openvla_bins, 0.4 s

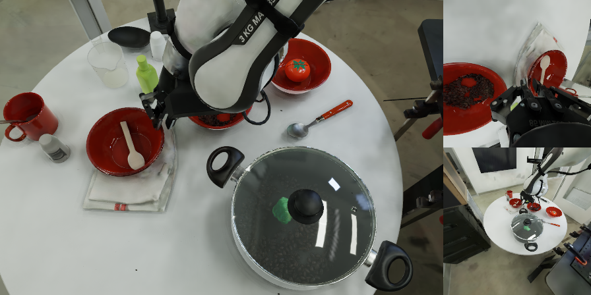R -124 -51 700, -37 57 74, -85 12 -52, 24. Camera 667, -2 -46 -89

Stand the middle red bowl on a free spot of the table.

128 128 129 128 128 128 0
